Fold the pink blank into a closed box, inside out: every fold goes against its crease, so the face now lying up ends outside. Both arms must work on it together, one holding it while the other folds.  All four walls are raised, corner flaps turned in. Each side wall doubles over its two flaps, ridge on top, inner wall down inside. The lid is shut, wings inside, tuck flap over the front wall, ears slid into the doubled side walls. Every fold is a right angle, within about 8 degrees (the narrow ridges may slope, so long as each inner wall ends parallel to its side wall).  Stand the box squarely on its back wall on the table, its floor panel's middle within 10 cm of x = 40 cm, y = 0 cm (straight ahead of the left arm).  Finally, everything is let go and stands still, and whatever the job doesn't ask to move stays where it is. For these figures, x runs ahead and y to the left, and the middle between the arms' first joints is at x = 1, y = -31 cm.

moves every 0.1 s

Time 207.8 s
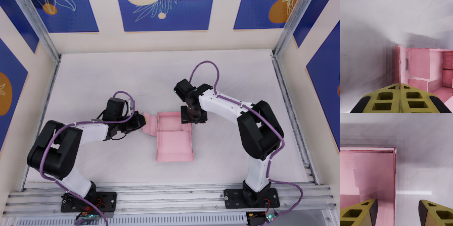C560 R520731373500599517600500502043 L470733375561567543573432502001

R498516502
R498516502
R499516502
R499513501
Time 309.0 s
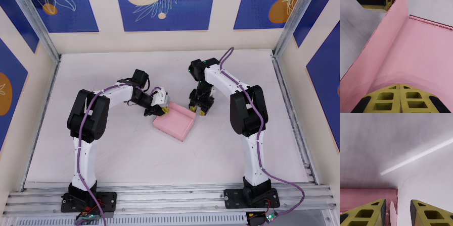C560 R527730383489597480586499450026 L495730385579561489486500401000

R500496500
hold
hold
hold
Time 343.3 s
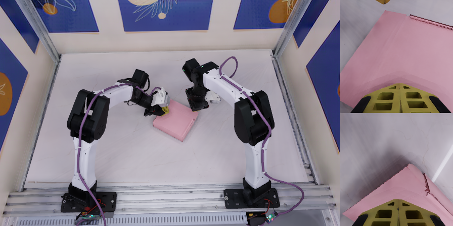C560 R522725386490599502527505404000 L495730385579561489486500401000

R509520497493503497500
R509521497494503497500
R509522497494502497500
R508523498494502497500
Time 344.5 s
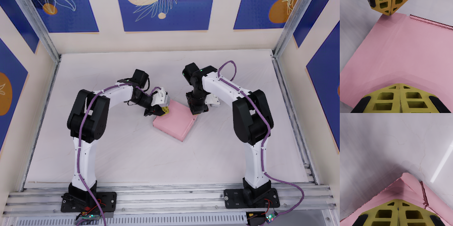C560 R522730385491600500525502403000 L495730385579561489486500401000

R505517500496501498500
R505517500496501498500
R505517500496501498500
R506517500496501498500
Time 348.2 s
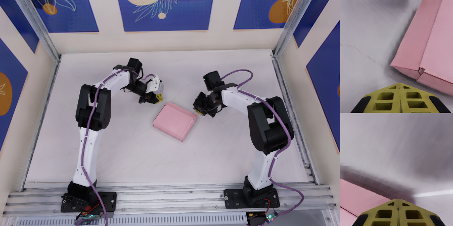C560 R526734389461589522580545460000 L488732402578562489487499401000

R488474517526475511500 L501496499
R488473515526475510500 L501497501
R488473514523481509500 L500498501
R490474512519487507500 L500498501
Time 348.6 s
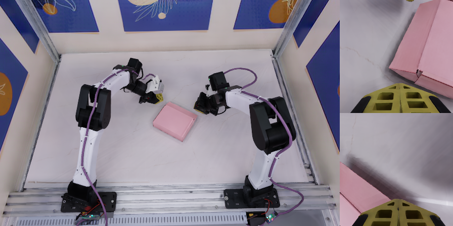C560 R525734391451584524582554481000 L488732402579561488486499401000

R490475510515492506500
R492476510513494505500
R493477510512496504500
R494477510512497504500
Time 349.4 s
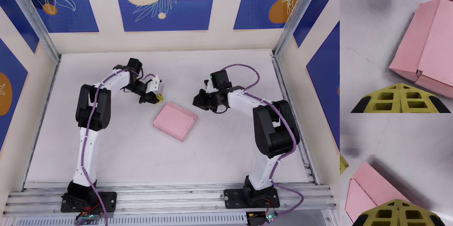C560 R523727393445577531580560494000 L488732402579561488486499401000

R500503501
R501503500
R501504499
R501504499
R501504499
R501504499
R501504499
R500503499
R500503499
R500503499
R500503499
R500503499
R500503499
R500503499
R500503499
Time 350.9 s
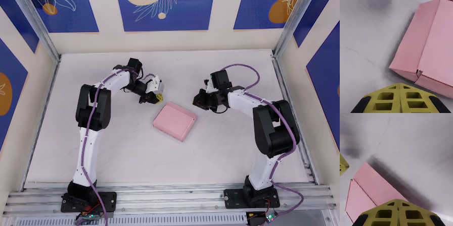C560 R523727394445577532580560494000 L488732402579561488486499401000

R500502499
hold
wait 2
R498501500503495501500 L488499492500497499500
R497501501507490502500 L477499482500495497500
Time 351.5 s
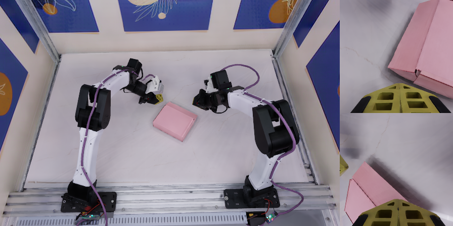C560 R523728393444577531580560495000 L487732400579561488487498401000

R496500501508488503500 L473498480500494497500
R495499503511485504500 L471495481502493495500
R494496506513483505500 L473495481504493493500
R493495506513484504500 L479497478502494493500
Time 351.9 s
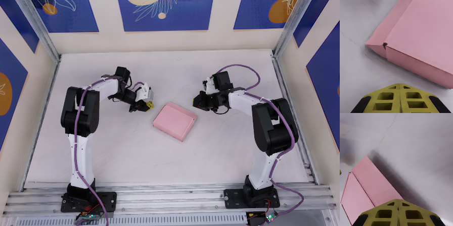C560 R522729393438574528578562507000 L477732391580560494493498400000

R492495505514483505500 L482497476502494492500
R491494505515482505500 L484496474502493491500
R492493505514483505500 L486496474501494492500
R493494505515483505500 L485495473501493492500
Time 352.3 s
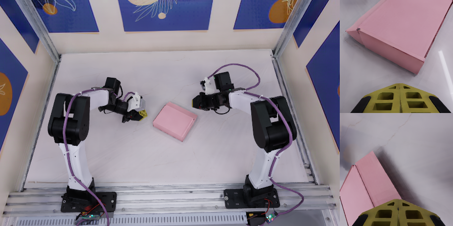C560 R521730393432569525573564523000 L471732381582557499499500400000

R492492506516482506500 L485495473502493491500
R492491507515483506500 L487497472500493492500
R492491507516482506500 L501499472500493491500
R491489509517480507500 L515500473501493491500
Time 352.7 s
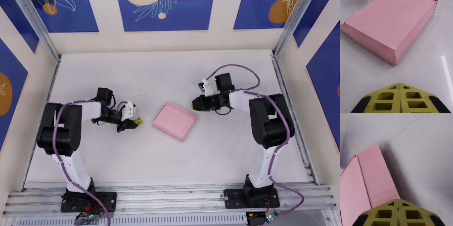C560 R520732393426564520566564539000 L467732371585553506507500400000

R491485511517483506500 L518500477500494492500
R491484511517483507500 L529499483501494492500
R491485508517482507500 L536498489502493491500
R492487507515483506500 L534500490501493492500
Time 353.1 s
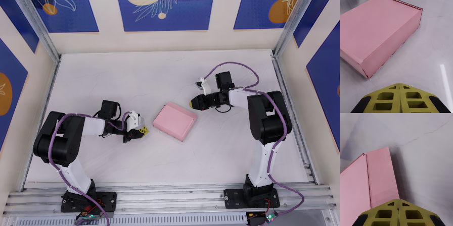C560 R518731395421558517556561556000 L475733361587548509511498401000

R493489505514483506500 L535500496501491493500
R493490502512484506500 L533498505503489494500
R494492500511484505500 L532499505503489494500
R495493499508487505500 L524502506502490495500
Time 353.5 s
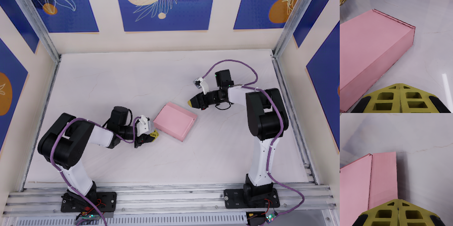C560 R517730396417554512546556569000 L486733359589543514515500401000

R495493497509484505500 L512504508500491497500
R494494497511481506500 L504505508500493498500
R494495496513478507500 L503506509500495499500
R494496493513477507500 L505508509499497500500
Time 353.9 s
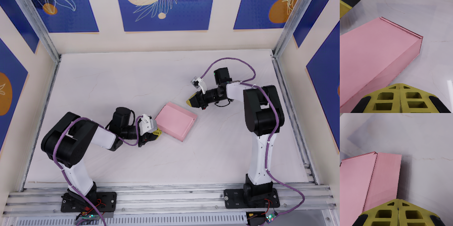C560 R515731397414550504532548582000 L488732361589541519520500402000

R496495491509483506500 L505510507
R497494489508484506500 L507507509
R498494489507484506500 L508506511
R498494492508484507500 L508506512
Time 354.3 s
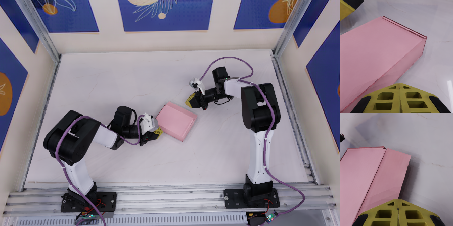C560 R514732397412547496517539590000 L489732362589541519520500402000

R498496490509482507500 L506507509
R499496486509480508500 L504507506
R498496486510478508500 L503508504
R498496484510477508500 L503508503
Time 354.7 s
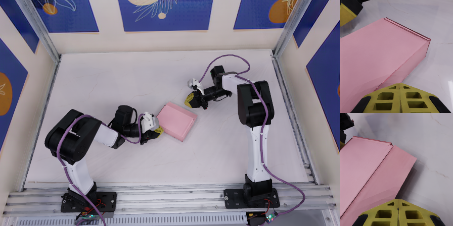C560 R514733397412545486498526596000 L489732363589541519520500402000

R499494483505483507500 L503508503
R500492482500489506500 L503508504
R500490483497494504500 L503506504
R499489488496497504500 L502501504
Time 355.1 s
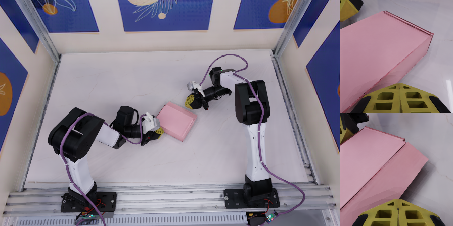C560 R514734395413544479487520597000 L490735364589542519521498402000

R498490491495498503500 L502497503
R498490492495499503500 L501497502
R499491493495499503500
R499494494495499502500
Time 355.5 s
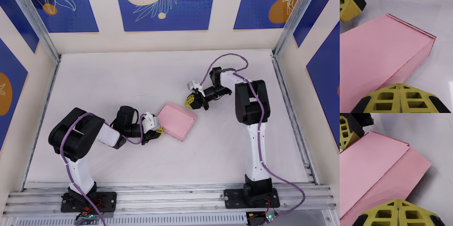C560 R514732394412542478485520597000 L490734364589541520522499402000

R499497495496500501500
R500500497497500500500
R500502498
R500502498
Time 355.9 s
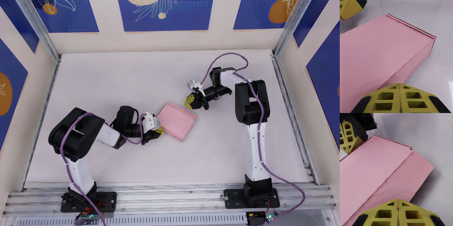C560 R514731393412540476485523596000 L490734364589541520522500402000

R500502499
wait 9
R500505498
R500509496
R500513494
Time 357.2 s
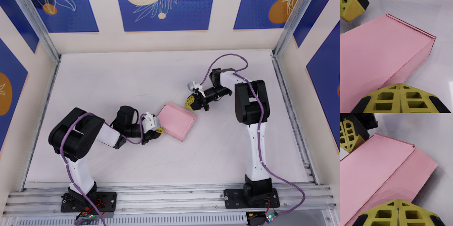C560 R514732392412540476485525596000 L490734364589541520522500402000

R500514496
R498512497
R496510498504500500500
R496506500504500500500
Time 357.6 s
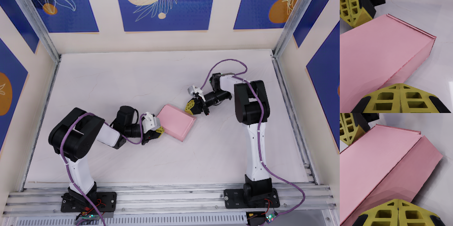C560 R514736389412540475485527595000 L490734364589541520522500402000

R494503500505500500500
R492502499505500501500
R492501497505500501500
R491496498506499501500
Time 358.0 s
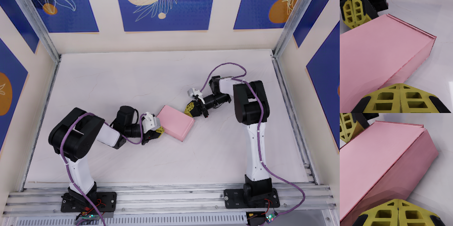C560 R514739388411538476486528595000 L490734364589541520522500402000

R491496497506499499500
R491497495506498498500
R492497496506498497500
R494497498506499497500
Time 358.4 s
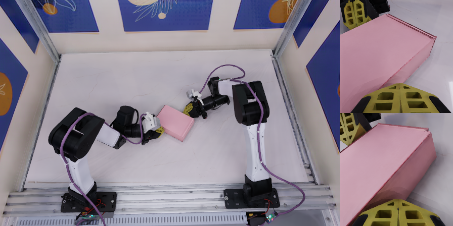C560 R512739386410537476486528595000 L490734364589541520522500402000

R496497500506499497500
R497497500506499497500
R497497500505499497500
R497497500505499497500
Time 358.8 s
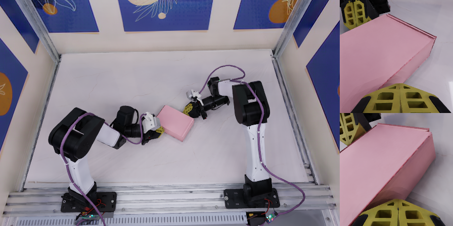C560 R512739386410537476486527595000 L490734364589541520522500402000

R498497501505499497500
R499496502504499497500
R500496503503500499500
R501496503
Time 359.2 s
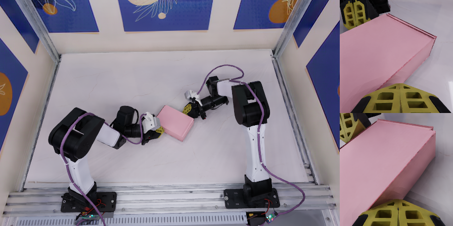C560 R511739386412541476486525596000 L490734364589541520522499402000

R501495503
R500495502
R500495502
R500495502
R500496502
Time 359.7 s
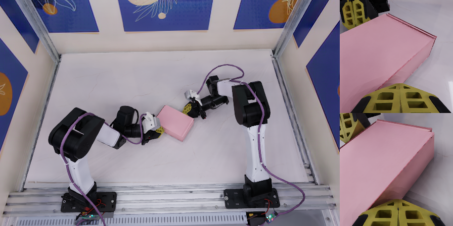C560 R511739386412542477486524596000 L490734364589542520522499402000

R500497501
R500498501
R500498501
R500497501
R499498500
R499498500
R499498500
hold
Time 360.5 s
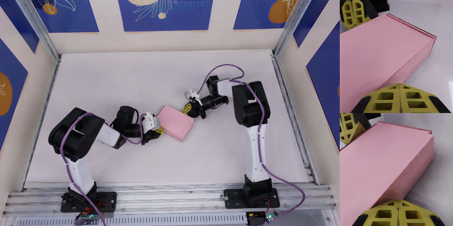C560 R511738386412541477485524596000 L490734364589542520522499402000

hold
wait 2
R499500499
R499500498
hold
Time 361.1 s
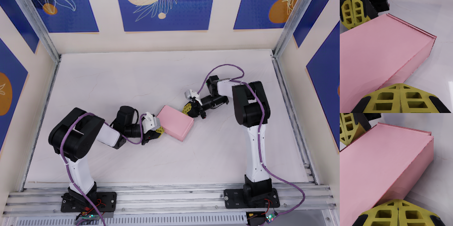C560 R511738386411540477485523596000 L490734364589542520522499402000

hold
hold
hold
hold
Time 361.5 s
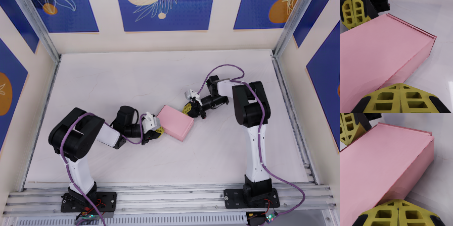C560 R511738386411540477486523596000 L490734364589542520522499402000

hold
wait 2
R499500499
hold
hold
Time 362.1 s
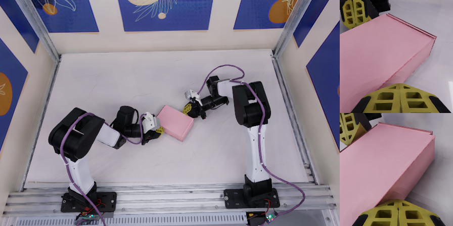C560 R511738386411540477486524596000 L490734364589542520522499402000

hold
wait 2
R509498503 L486498496500500500518
R520495508 L471496493500500500518
R521494509 L470496490500500500513
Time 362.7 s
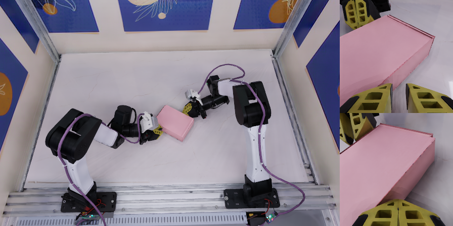C560 R512736387411540477485521597000 L487732365589541521523501403016

R528496503498501498500 L463500495499504502500
R533503490493503497500 L463505499498509503500
R531506483491503496500 L464506502498511503500
R533505479488506494500 L463503504499515504500
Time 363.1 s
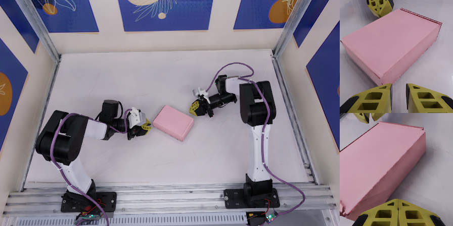C560 R520736387410540480489524597000 L475730370589542519519505402017

R534500480488509493500 L463506498498520505500
R531498482488509492500 L466510493495520505500
R534499484486512491500 L468516492492522506500
R536501485485514489500 L472518491489525506500
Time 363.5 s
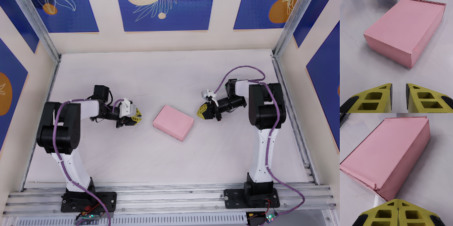C560 R528733381410541485500534594000 L465729379587548508502513401017

R530505486487511490500 L480514489489521504500
R525506486488511490500 L497513490489520504500
R520507483488511490500 L513513489488520506500
R517508479488511491500 L518514496489518506500
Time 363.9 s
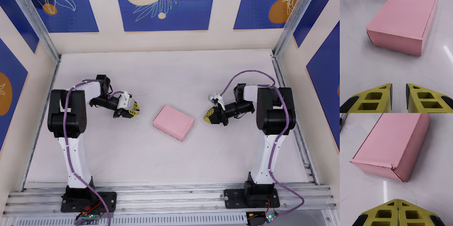C560 R534732375411545490513545588000 L464729387585552493482515403017

R507508481488512490518 L523516499489519507500
R497509482488514490518 L523517499487518509500
R492510484489513490514 L518518500487516509500
R488510487489513490500 L520521490487516509500
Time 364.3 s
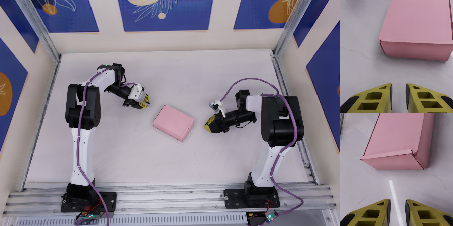C560 R533732366414550494526554580017 L473730395580557480464518408017

R486511492490512491500 L518524479485515510500
R488511494491512491500 L517525476485514510500
R491511497493511492500 L513524476486512509500
R492510503496509493500 L503521477486508508500
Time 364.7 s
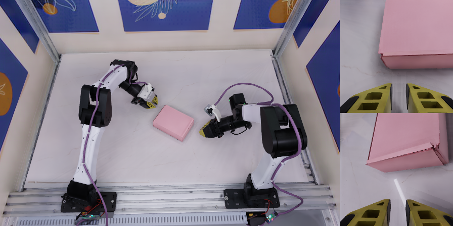C560 R528733361416554496535560571017 L481733396573561470452516414017

R492511507498507494500 L496518478486504507500
R492511509499505495500 L492516479486502506500
R493510508500504495500 L492516481487501505500
R494510507501503495500 L492516482488501505500
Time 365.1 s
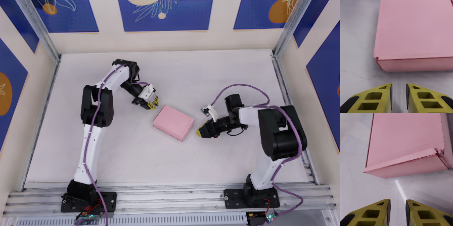C560 R525734361417555498539562568017 L481733394571562467450513415017

R494510506501503495500 L493516483488501504500
R494510506501503496500 L494514485489501504500
R496509507502502496500 L495510488491500503500
R499508507502502496500 L498502493495500502500
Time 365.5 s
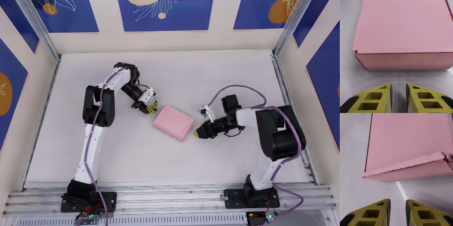C560 R523735361417556498540562567017 L480738390569561461448503414017

R501508507503502496500 L499497497
R501508507502501496500 L500496499
R501508506502501496500 L500497500
R501507506503501496500 L501497501
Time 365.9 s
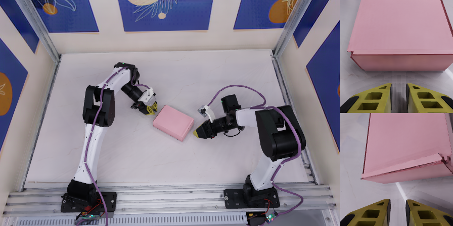C560 R523735361418557499541562567017 L480738390569561460448501414017

R501506506502501497500 L501497501
R501505504 L500497501
R501504502 L500497501
R501503501 L500498501
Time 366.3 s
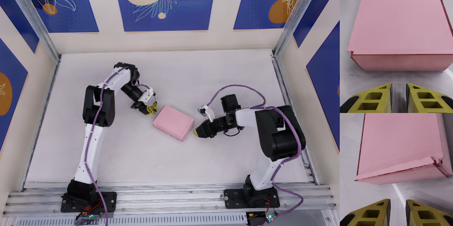C560 R523736363419558501543559568017 L480738390569561460448501414017

R500503500 L501498501
R500503500 L501498501
R500502500 L500498501
L500498501
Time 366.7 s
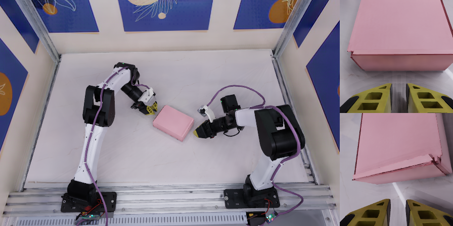C560 R523737362419559500544560567017 L480738390569561460448501414017

L500498501
L501498501
L500498501
L500498501
L500498501
L501498501
L501498501
L500498501
L500498501
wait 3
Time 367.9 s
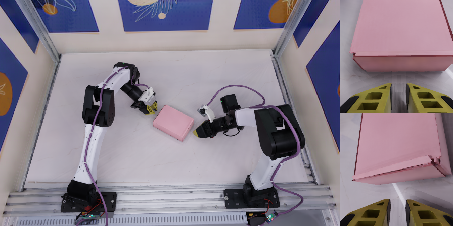C560 R523736363419559501544560568017 L480737390569561460448502414017

hold
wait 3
R494500504 L506501497497500502500
R489500508 L511501494494500503500
R489500507 L510501495494499503500
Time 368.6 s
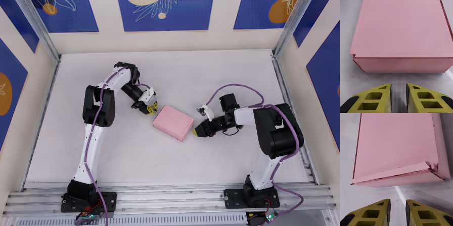C560 R522737363419559500544560567018 L480737390569561460449501414017

R490499505 L510501494494500504500
R493499505 L507503493493499504500
R495499506502498500500 L503504493491498505500
R496500507503496500500 L499505492489496506500
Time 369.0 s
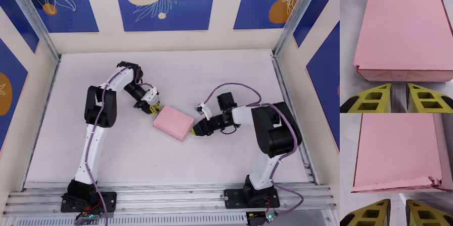C560 R520736365419558499543561567018 L483736389568561459449499414017

R498500506502494500500 L498505492487495507500
R499501501501492499500 L497505491486494508500
R501502497500492499500 L496505490485493508500
R501502494499492500500 L495505489485493508500
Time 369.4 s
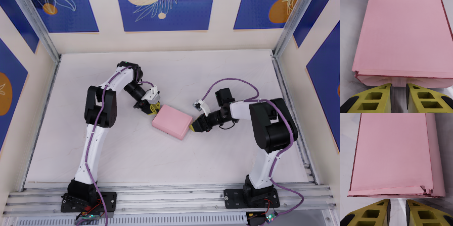C560 R519736369419559497540558571018 L483736389567561459454491412017

R502502494498491500500 L495505488485493508500
R501501495498491501500 L495505488484493508500
R501499496499491501500 L495503488485493508500
R501499497499491501500 L495501488485492507500
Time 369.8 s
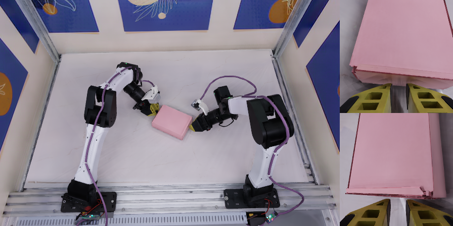C560 R519737369420560491535559573018 L482737387566562458461480410017

R501498498500491502500 L495501487484492507500
R501498498500491502500 L496499488485492507500
R501498497499491502500 L497497490486493506500
R501497496499491502500 L497496489486493506500
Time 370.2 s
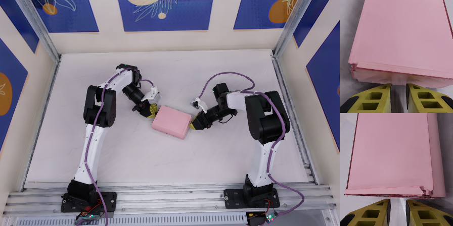C560 R519737371422560485530558576018 L480738386566561456468470410017

R500497495499493502500 L498496490488494505500
R499497493498495503500 L500496490490496503500
R499498492498497502500 L501495492492497502500
R499498493497498502500 L501495493494498501500
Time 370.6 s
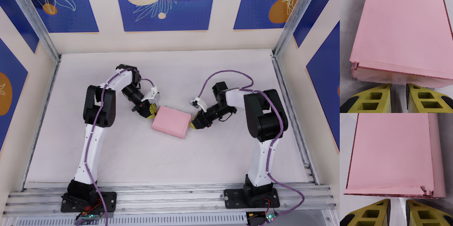C560 R519737372422560483528557577018 L480739385566561456472465411017

R499498493497498502500 L501495493494499501500
R499497493497498502500 L501495493495499500500
R499498493497499502500 L502495494495499500500
R500498494498499502500 L502496496497499500500
